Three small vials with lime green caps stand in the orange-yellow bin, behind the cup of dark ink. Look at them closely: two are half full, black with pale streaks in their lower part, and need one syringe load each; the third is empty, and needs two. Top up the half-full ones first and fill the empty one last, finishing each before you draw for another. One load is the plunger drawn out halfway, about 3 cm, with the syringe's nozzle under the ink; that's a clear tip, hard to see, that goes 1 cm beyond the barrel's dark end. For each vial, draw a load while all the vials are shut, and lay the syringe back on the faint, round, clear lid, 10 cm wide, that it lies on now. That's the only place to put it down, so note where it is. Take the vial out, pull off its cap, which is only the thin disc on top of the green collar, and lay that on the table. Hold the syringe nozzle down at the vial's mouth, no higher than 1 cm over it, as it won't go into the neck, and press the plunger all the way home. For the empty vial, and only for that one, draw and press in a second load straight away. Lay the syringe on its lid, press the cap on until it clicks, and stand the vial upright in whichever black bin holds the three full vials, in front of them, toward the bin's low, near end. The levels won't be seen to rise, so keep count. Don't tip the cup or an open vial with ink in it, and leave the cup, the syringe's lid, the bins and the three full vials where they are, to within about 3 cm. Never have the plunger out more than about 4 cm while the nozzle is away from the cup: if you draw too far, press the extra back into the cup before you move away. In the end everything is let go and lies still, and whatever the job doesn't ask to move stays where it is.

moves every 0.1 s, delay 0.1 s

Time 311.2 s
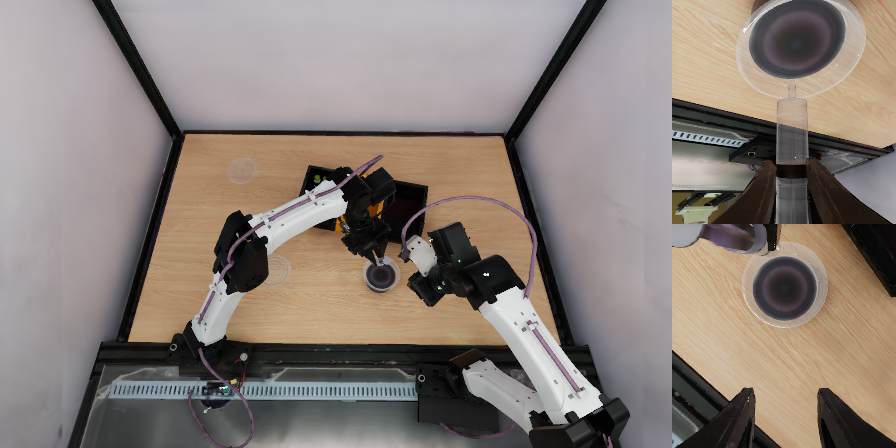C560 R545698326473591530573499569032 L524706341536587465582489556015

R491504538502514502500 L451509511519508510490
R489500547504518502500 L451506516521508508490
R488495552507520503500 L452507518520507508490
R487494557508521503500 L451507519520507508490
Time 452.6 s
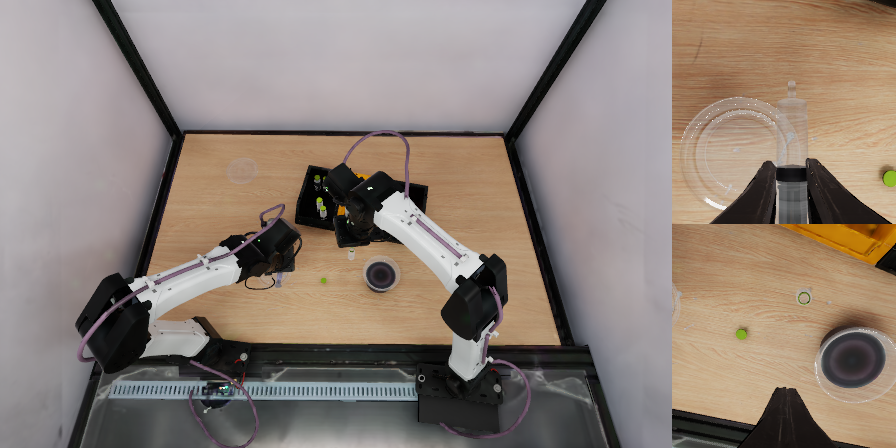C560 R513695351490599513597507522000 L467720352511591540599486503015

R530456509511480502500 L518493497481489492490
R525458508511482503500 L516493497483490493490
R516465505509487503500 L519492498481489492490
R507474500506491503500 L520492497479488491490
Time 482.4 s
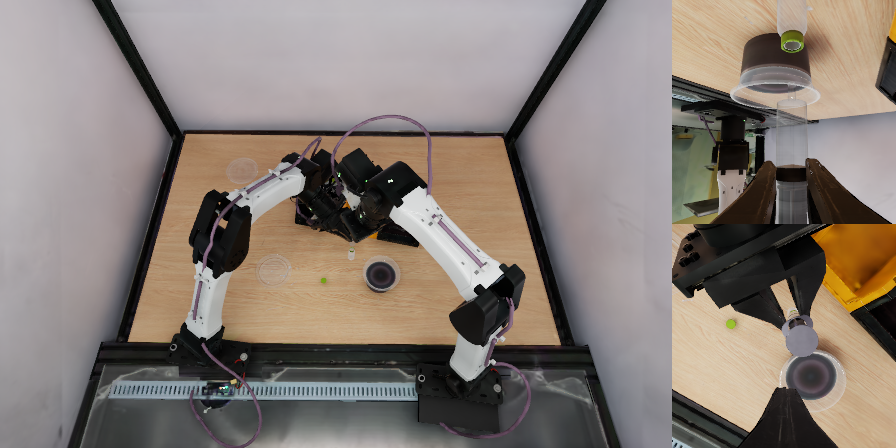C560 R513686353485597520583501555000 L512710360565563458555499584015

R498500514 L500512500
R498499514 L500512499
R498501513 L499513499
R498502512 L499513499
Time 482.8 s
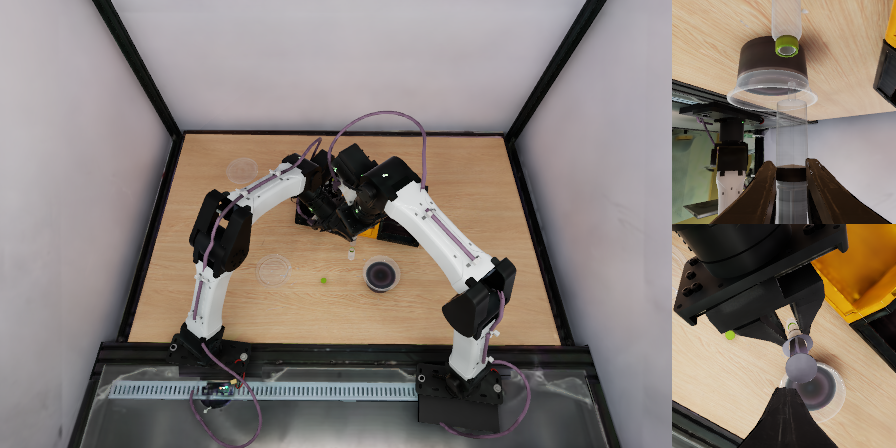C560 R511686356485597521584502555000 L512711360566563458555498584015

R499501511 L499514498
R500500510 L499513498
R501499507 L499511498
R502499504 L499510498
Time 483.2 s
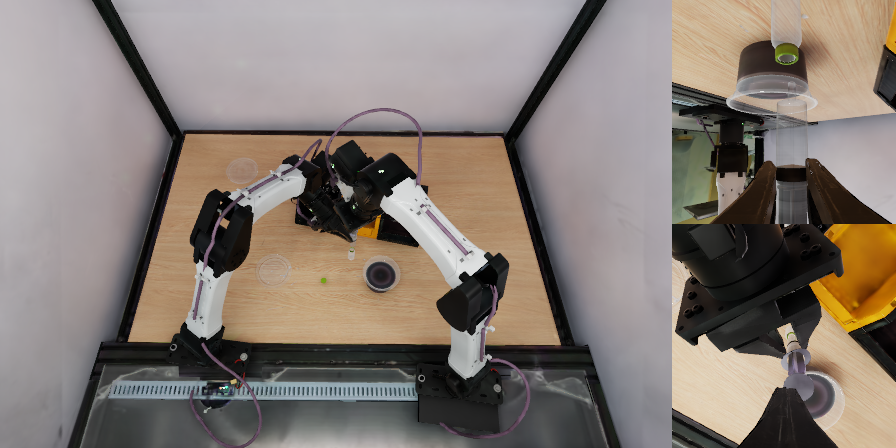C560 R510687359485597521584501555000 L512712360566563458555498584015

R502499503 L499509498
R502499503 L499509498
R502499503 L499508498
L500505499
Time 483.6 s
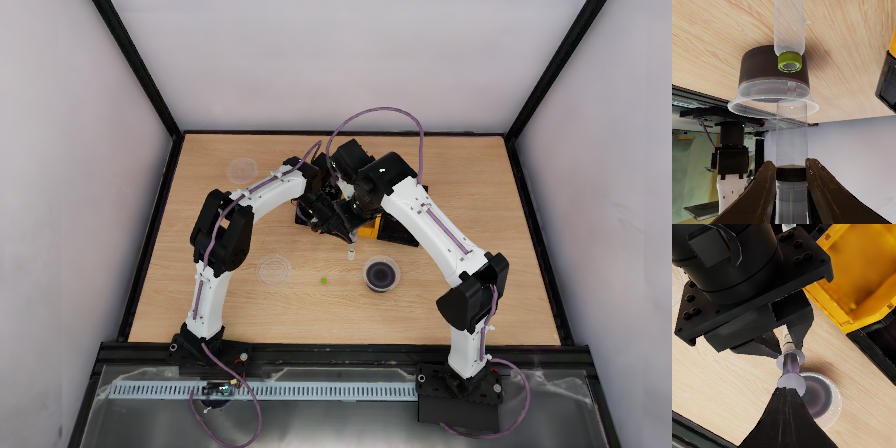C560 R510687360485596521583501555000 L512713360566563458555499584015

L500502500
hold
hold
hold
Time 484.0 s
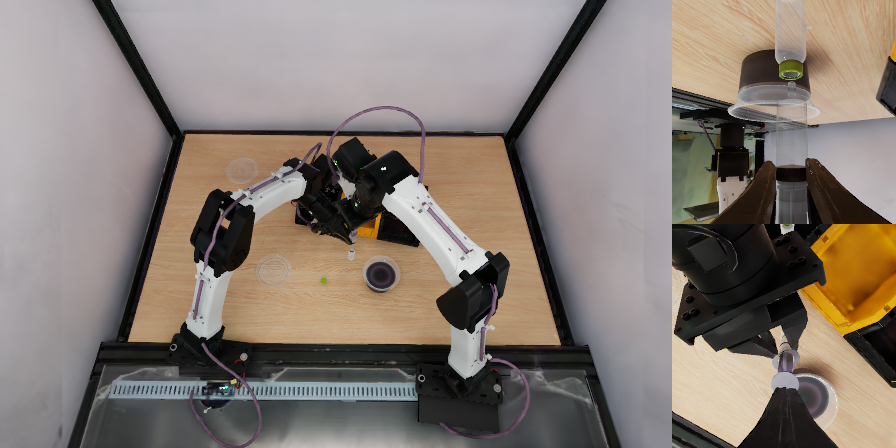C560 R511687360484596521583501556000 L512714360566563458555499584015

hold
R499505500
R500510500
R500514500
R499518500
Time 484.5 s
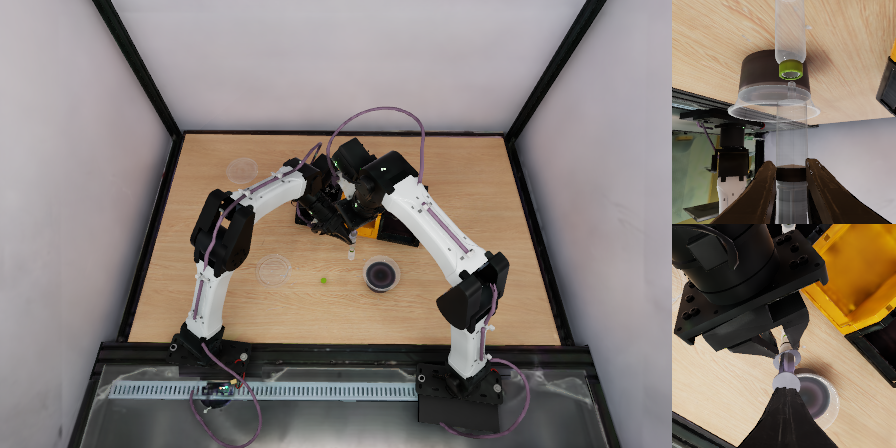C560 R511688360485597520583501556000 L512714360566563458555499584015

R499513501
R498509502503500502500
R498507502503500502500 L501498499
R499507501503500502500 L501495499
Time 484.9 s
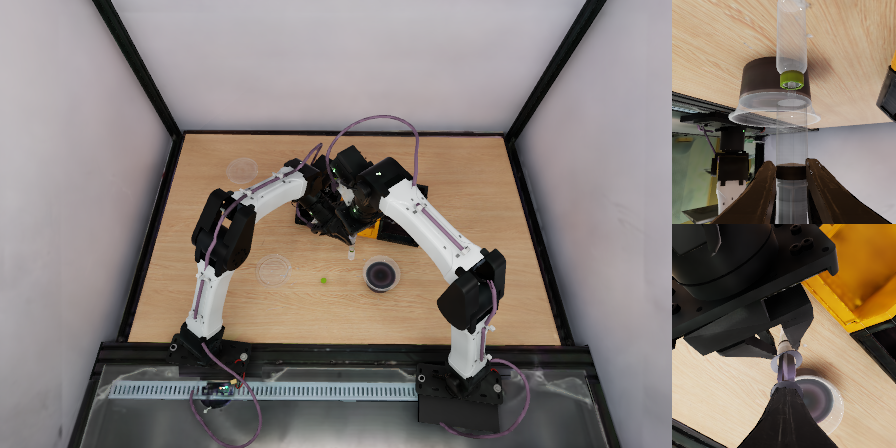C560 R511693360486597518583501556000 L511716360565564458555500584015

R499509501503500502500 L501494499
R499512501 L501494499
R499512501 L501494499
R499513501 L501494499
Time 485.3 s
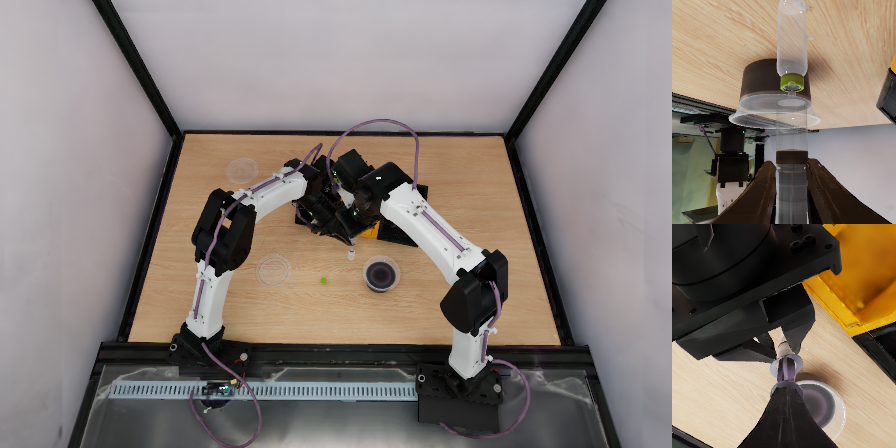C560 R511696360485597520583501556000 L511716360564564458555500584015

R499512501 L501494499
R499512500 L501494499
R499509500 L501494499
R500509500501500501500 L501494499
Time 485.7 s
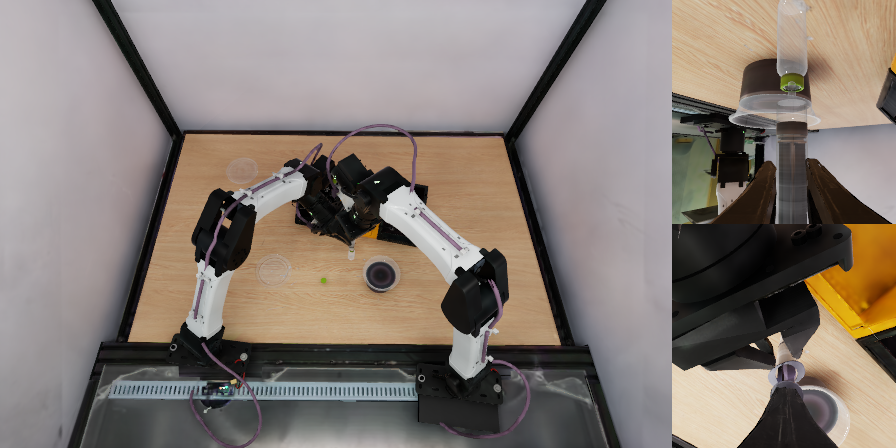C560 R511699360485597519583501556000 L511716360564564458555500584015

R500509499501500500500 L501494499
R500508499 L501495499
R501507499 L501495499
R500505499 L501495499
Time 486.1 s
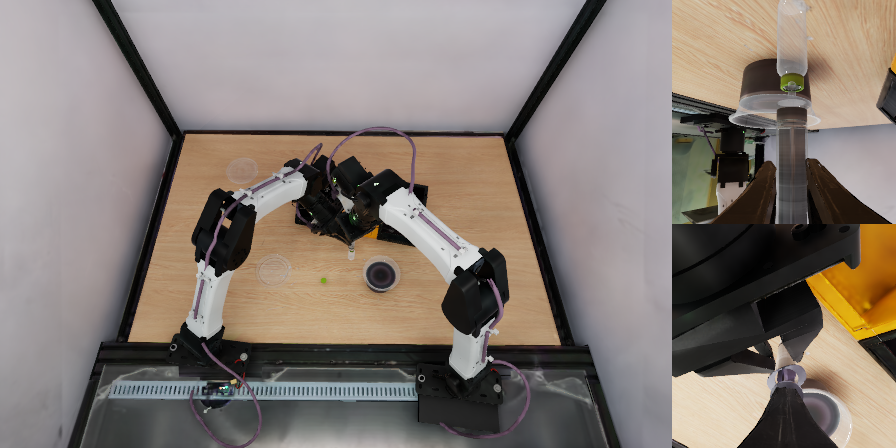C560 R511701360485597519583501556000 L511716360564564458555500584015

R500504498 L501495499
R500504498 L501495499
R500504498 L501496499
R500503498 L501496500
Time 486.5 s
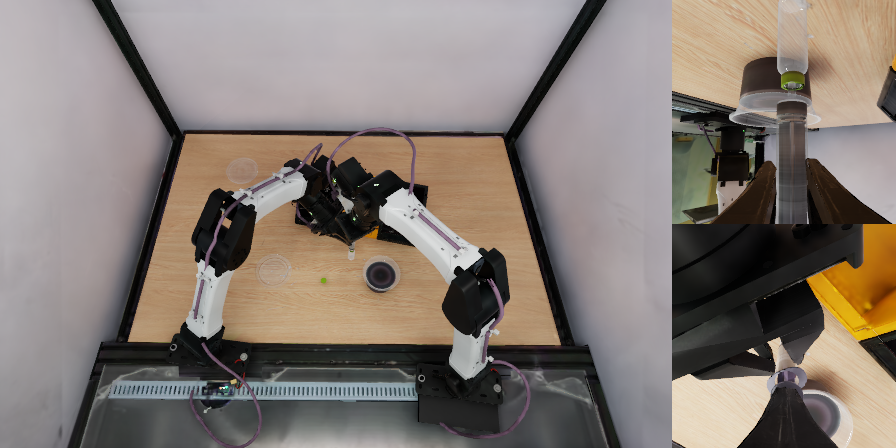C560 R511701360485597520583501556000 L511716360565563458555500584015

R500503498 L501496500
R500503499 L501496500
R501503499 L501496500
R501503499 L501496500
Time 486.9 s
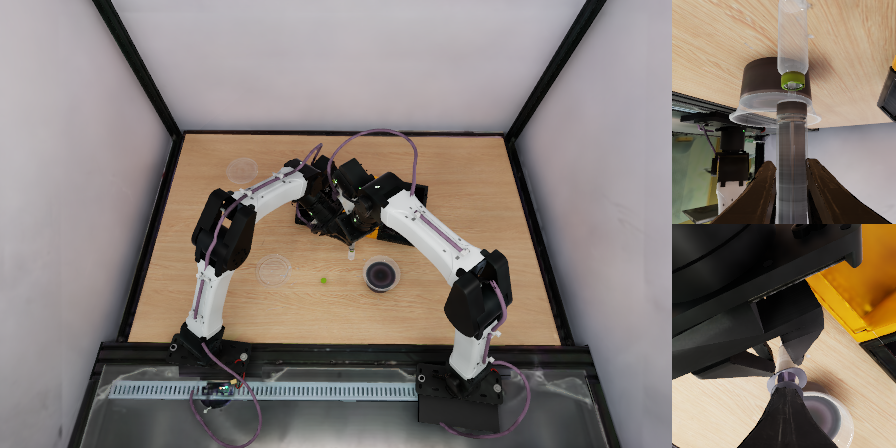C560 R511701360484596521583502556000 L511716360565563458555500584015

R501503499 L501496500
R501503499 L501496500
R501503499 L501496500
R501503499 L501496500
R501502499 L501496500
R501495499 L501496500
R501487499 L501496500
R510480493 L501496500
R519475487
R530478480 L500504500
R541479474 L499508501
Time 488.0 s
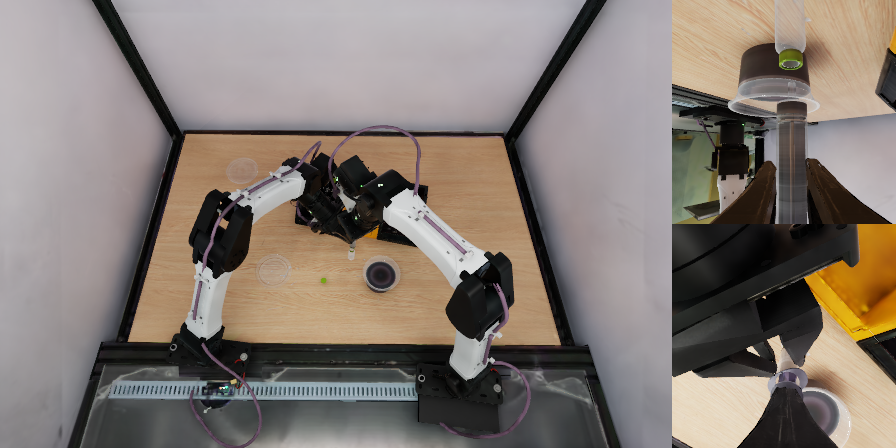C560 R512697359483596522583502556000 L512712359567561457555498584015

R544482472498501498500 L498512503500500503490
R542481474500500500536 L497511504502499505490
R537480477502499502536 L496508504504499505490
R539483475503498502526 L494503504504500505490
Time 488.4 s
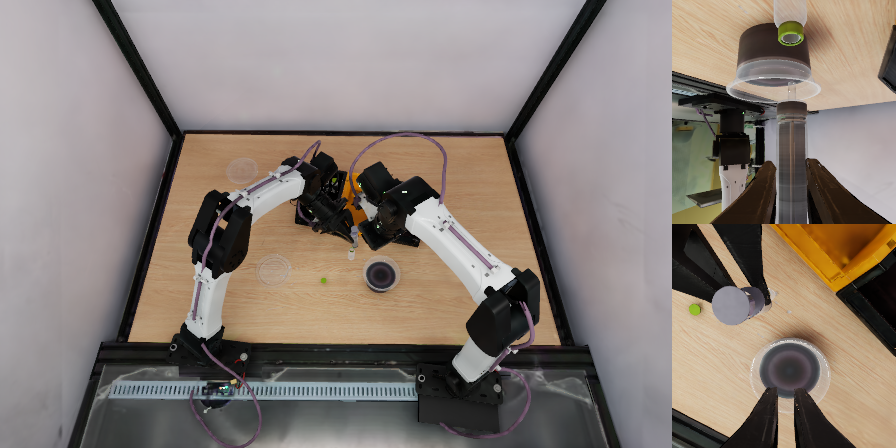C560 R525696351487598518584501554022 L513710359569558457555498584015

R540484475503498502500 L492499503505500505490
R537485477503497502500 L491497503506500505490
R537486477503497502500 L486501502510502507490
R537487477503497502500 L483506502513504510490
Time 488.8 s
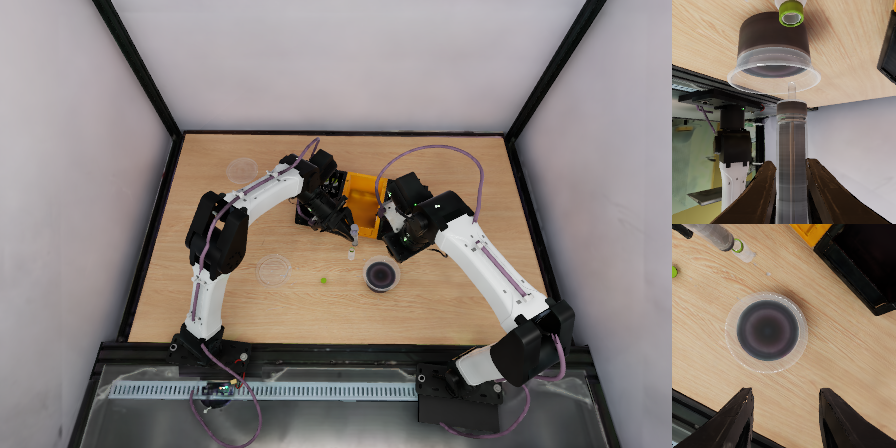C560 R538695344487597519584501554035 L512706358569558457555496584015

R539489475503497502500 L480512503516506512490
R527488481503497502500 L482516504514505512490
R514489488502496502500 L477521503517508514490
R502490495502496502500 L472525501521509516490
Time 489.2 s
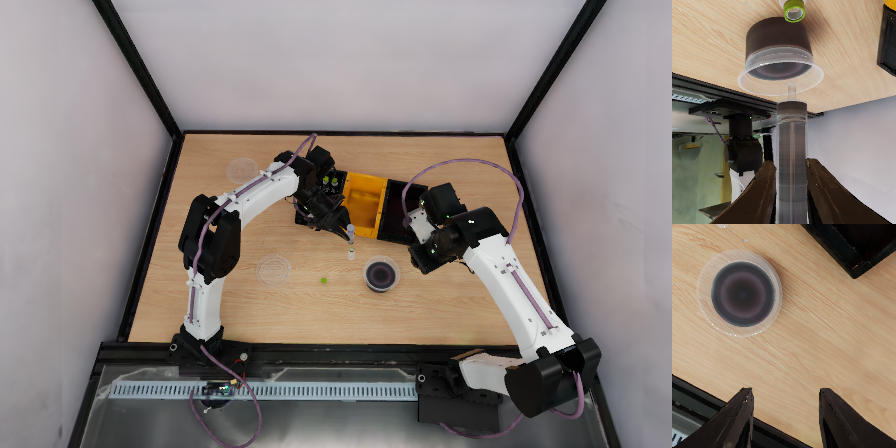C560 R550694337487597521585500553035 L509704358565565461559489580015

R499493497501497501500 L466528499525511518490
R499493498 L462531497526512519490
R499492498 L463533499528513519490
R499492498 L464535502528514519490
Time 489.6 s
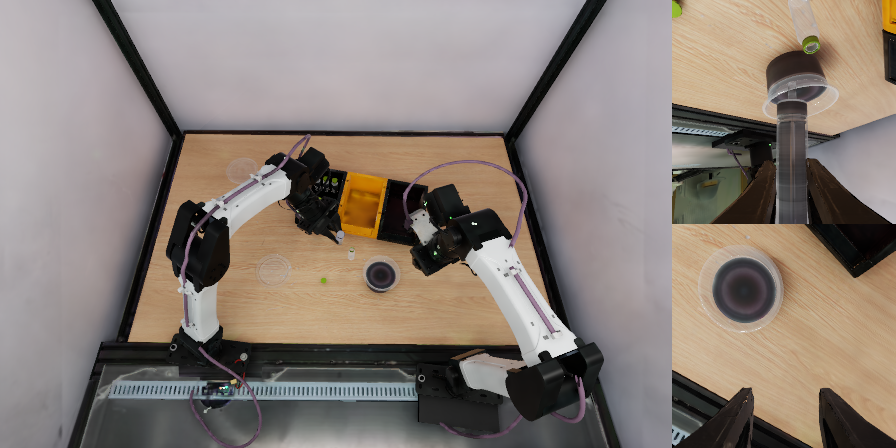C560 R550694337486597520584501555035 L502705356557576468566481573015

R499492499 L465536503529514520490
R499492500 L465534506529514519490
R499492501 L465533507530514519490
R499492502 L464531509530514519490
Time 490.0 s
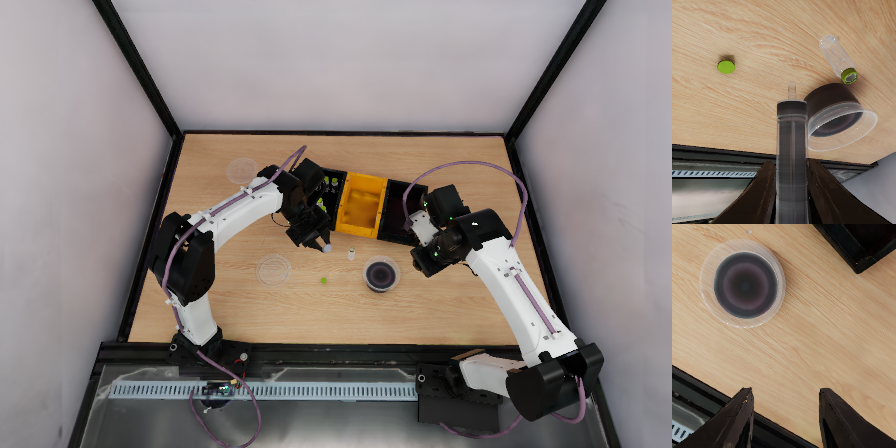C560 R550694336486597519583501555035 L494710352544587479577475559015

R499494502 L464530510531513519490
R499497502 L465529511531513519490
L465528512531513519490
L466527514531513519490
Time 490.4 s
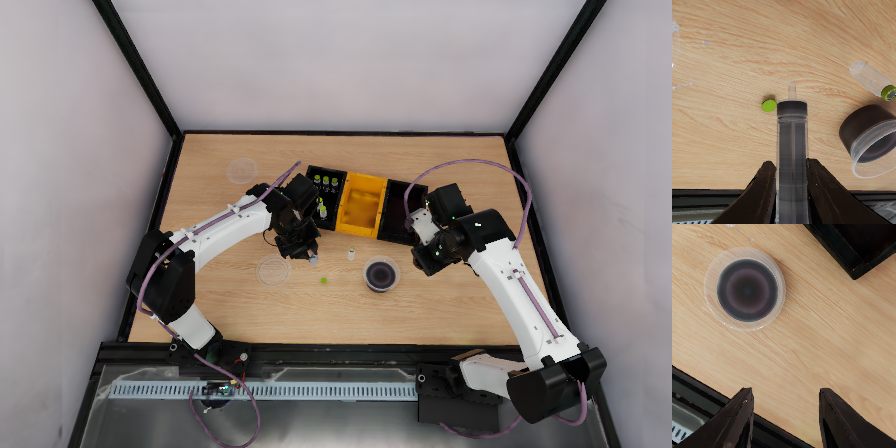C560 R549692336485597521583501556035 L485714349533594495586472543015

L465526515531512519490
L465525515532512519490
L465523515532512519490
L466521516533512519490
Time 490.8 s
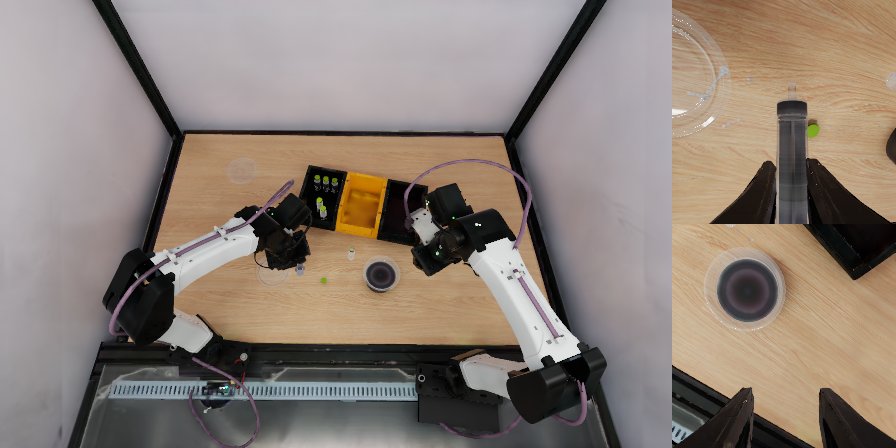C560 R549692336485597521583500556035 L477718346524596512593473525015

L466519518533511519490
L466518518533511519490
L474513520526507516490
L476511520525506515490
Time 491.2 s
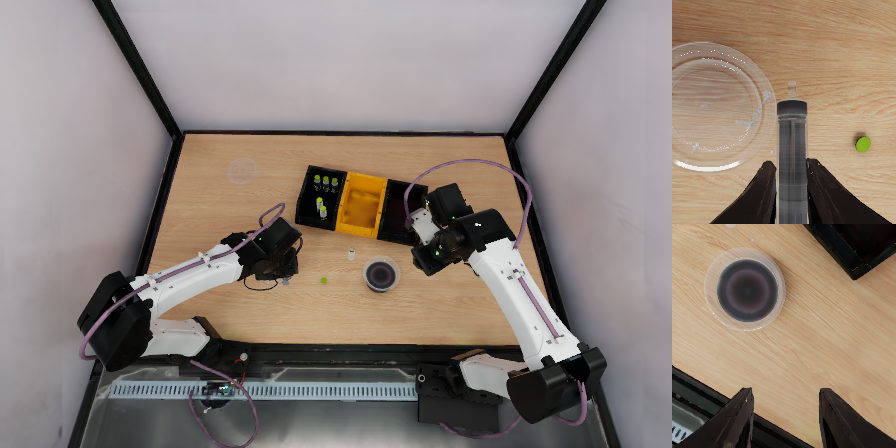C560 R549692337485597521583500556035 L469723344518593531597479507015

L478509520524505514490
L476512516524505515490
L480509515520502513490
L483506517519501512490
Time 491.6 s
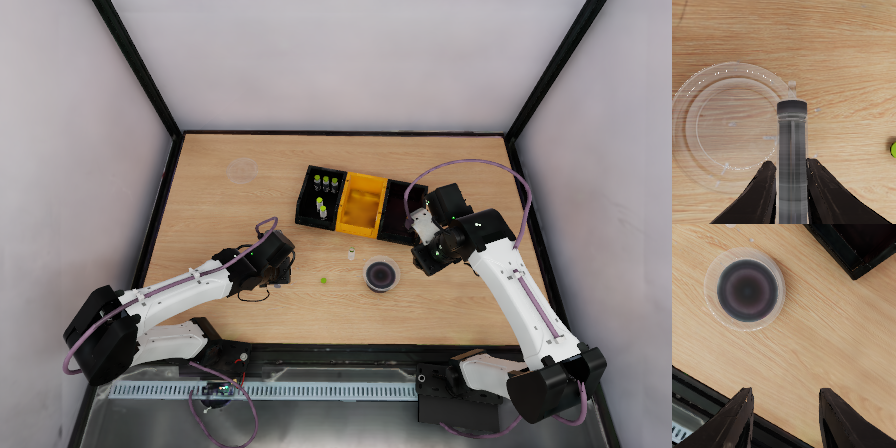C560 R549692337485597521583500556035 L464725344516589543599484496015

L483505517517500512490
L481507515517500512490
L480507513517501512490
L480507513517501512490
